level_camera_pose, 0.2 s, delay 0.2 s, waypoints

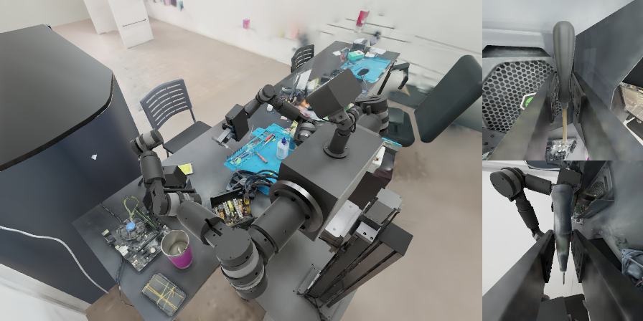R -86 677 738, -61 24 -76, 16 97 17, 18. L -277 862 601, 34 94 0, 92 -33 -21, 15. Camera 905, 0 73 68, 100 0 0
R479669435439524424516597517018 L431715400534594500592467479015

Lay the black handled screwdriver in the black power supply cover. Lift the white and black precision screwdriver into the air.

R479669434439524424516597517000 L431720400533595499592468480000
